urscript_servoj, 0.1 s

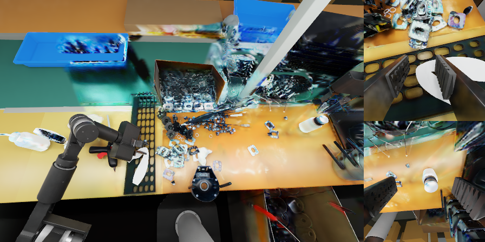R joints -25 50 55 -49 50 108 4, 626 -604 202, -8 1 -100, -17 -99 0, 79. L joints -108 -79 116 -100 -53 99 64, 474 244 57, -13 -56 -82, -98 22 1, 35. Camera 323 120 735, 38 -7 -92, -5 -100 6
servoj([-0.4306, 0.8681, 0.9660, -0.8475, 0.8685, 1.8898, 0.0671]) # right
rq_move(2) # right
servoj([-1.8872, -1.3830, 2.0197, -1.7488, -0.9175, 1.7217, 1.1170]) # left
rq_move(143) # left

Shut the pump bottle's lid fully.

rq_move(0) # right
servoj([-1.9598, -1.3708, 2.0277, -1.7431, -0.9845, 1.7972, 1.1530]) # left
rq_move(80) # left
